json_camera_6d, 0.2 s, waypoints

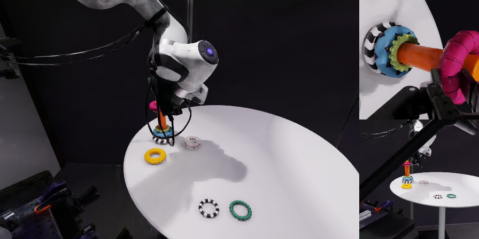R -59 -49 759, -39 35 85, -39 -90 19, 27. Camera 501, -1 -88 -48
{"arm": {"position": [-0.059, -0.049, 0.759], "rotation": [-0.832, 0.260, -0.490, -0.395, -0.898, 0.194], "gripper": 0.027}}

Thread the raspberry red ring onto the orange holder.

{"arm": {"position": [-0.056, -0.010, 0.780], "rotation": [-0.832, 0.263, -0.488, -0.397, -0.897, 0.195], "gripper": 0.000}}
